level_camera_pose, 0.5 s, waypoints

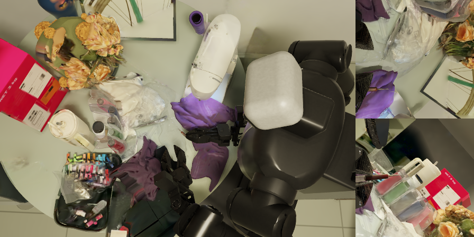R 44 1109 257, -100 1 -2, -1 61 79, 9. L -25 1070 192, -20 49 85, 82 -40 42, 33. Camera 1258, 0 96 28, 100 0 0
R511777314400501498499561579009 L494768298480549585582460542033

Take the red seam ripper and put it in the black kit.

R508777313400501498499562578000 L496769301482548586581458540027
